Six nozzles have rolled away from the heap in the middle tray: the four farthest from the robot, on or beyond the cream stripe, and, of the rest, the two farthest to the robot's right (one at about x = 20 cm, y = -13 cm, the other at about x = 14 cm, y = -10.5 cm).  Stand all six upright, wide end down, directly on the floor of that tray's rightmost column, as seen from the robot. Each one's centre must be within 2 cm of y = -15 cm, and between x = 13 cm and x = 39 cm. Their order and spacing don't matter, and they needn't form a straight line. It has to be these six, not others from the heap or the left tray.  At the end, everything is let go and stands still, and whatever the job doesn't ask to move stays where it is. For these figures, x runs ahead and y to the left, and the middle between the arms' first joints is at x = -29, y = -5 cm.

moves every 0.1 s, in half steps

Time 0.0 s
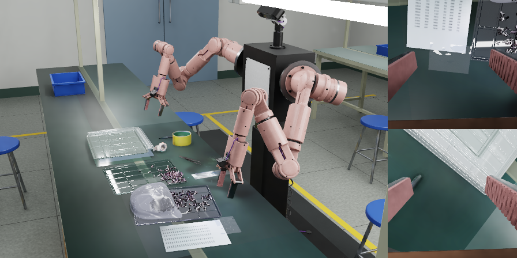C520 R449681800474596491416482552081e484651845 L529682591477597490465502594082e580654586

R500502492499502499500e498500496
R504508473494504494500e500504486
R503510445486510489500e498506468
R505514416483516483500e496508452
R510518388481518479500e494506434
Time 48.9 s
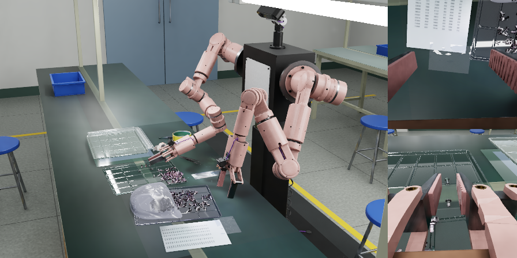C520 R456700698410536474472499596019e510650778 L529682591477597490465502594082e580654586

R504514498493510504500
R506512497
R500510500
R501508501
R500504500
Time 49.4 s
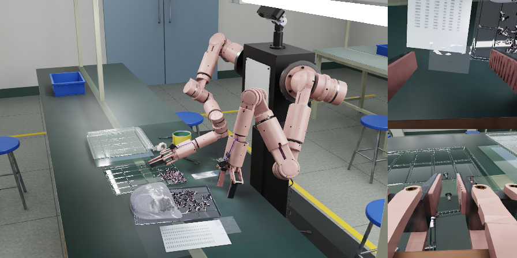C520 R457702698409534476475500597019e516650776 L529682591477597490465502594082e580654586

hold
hold
hold
R500502500500502503500
R501504499499502504500
R503504497
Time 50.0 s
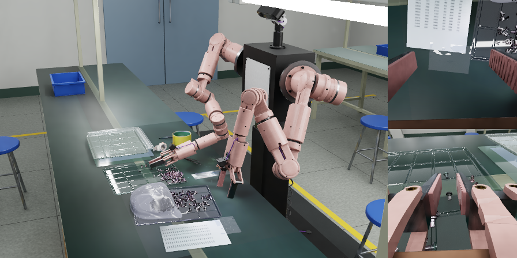C520 R457703698409533476475501597019e517649775 L529682591477597490465502594082e580654586

R500504500500500503500
R499504499
R500506500500500503500
R500506500
R500504500
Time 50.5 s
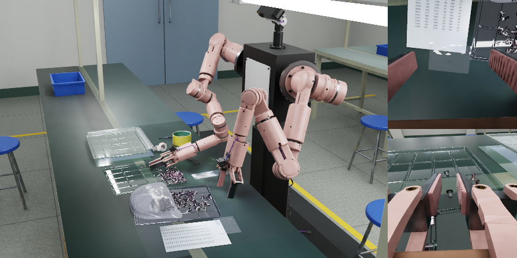C520 R457704698408531476475500597019e519649774 L529682591477597490465502594082e580654586

R500504500
R500504500
R500504500
R500504500
R500504500
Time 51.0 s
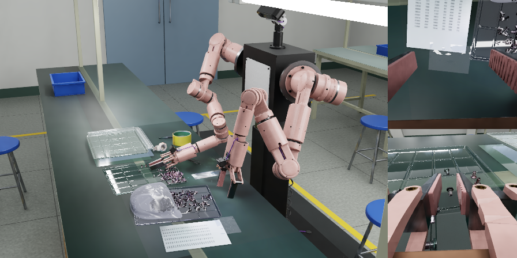C520 R457705698408531476475500597019e520649773 L529682591477597490465502594082e580654586

R500504500
R499504501e510508504
R499504501e510508504
R500508503
R501504501
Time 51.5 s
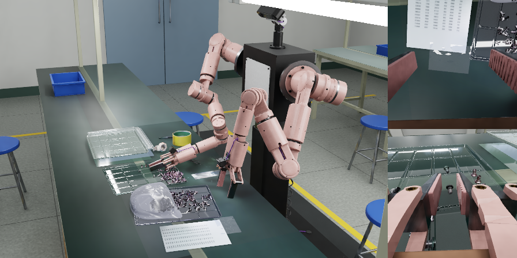C520 R457706698408531476475500597019e522650774 L529682591477597490465502594082e580654586

R501504501
R500504500
R500504500
hold
R499504501
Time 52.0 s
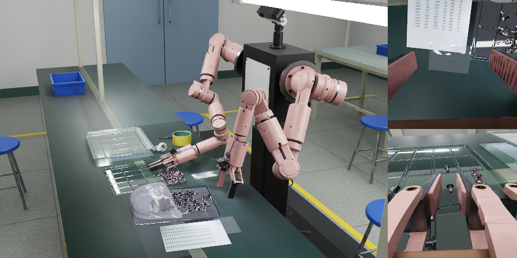C520 R457706698408531476475500597019e522650773 L529682591477597490465502594082e580654586

R499504501
R500500500
hold
R499500501
R500498503
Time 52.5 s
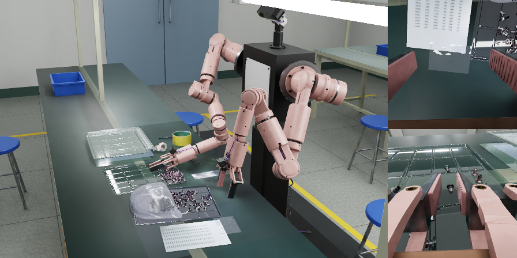C520 R457706697408531476475500597019e522650773 L529682591477597490465502594082e580654586

hold
hold
hold
hold
R500500500500500500482
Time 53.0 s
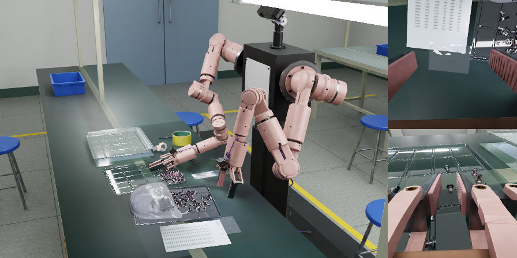C520 R457706698408531476475500597019e522650773 L529682591477597490465502594082e580654586

R500500500500500500482
R500500500500500500492
R500500500500500500494
R500500500500500500494
R500500500500500500494
R500494500
R500490500
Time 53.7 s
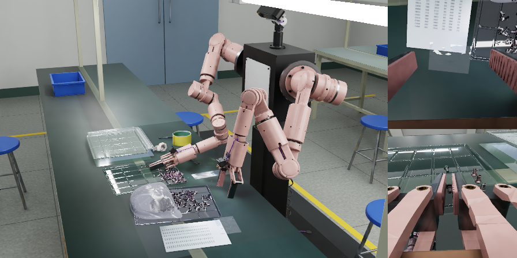C520 R457706698408531476475500597007e522650774 L529682591477597490465502594082e580654586

R500484500
R500476500
R500472500
R499468501503500500494
R499476504528492497494
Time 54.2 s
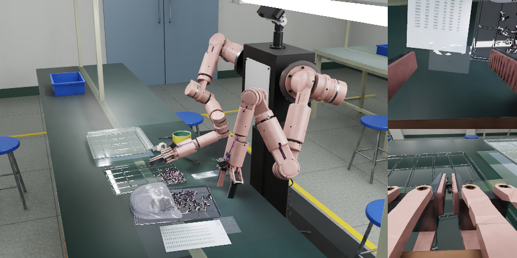C520 R457700698408532477475499597007e518651776 L529682591477597490465502594082e580654586

R502484507549484495494
R503492511571472490494
R507498515592462485494
R503496517593452484494
R505496515591446480494
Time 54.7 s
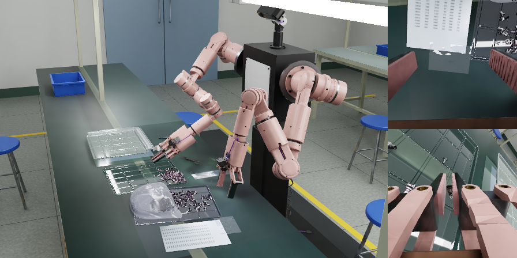C520 R460699702422561483440437551007e502641776 L529682591477597490465502594082e580654586

R505498518584442478494
R505496515580436477494
R505500521576432476494
R505496518570428473494
R507500518563422469494
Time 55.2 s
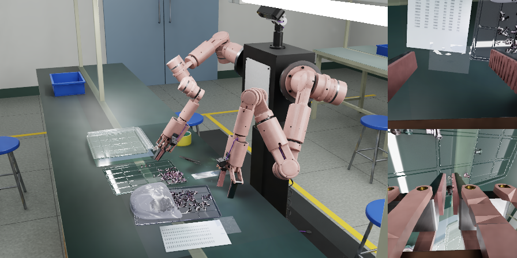C520 R463700708448585495426452453007e492626774 L529682591477597490465502594082e580654586

R506500517557418466494
R503508517550418468494
R507518518544420465494
R505522513528444474494
R504524507514466483494
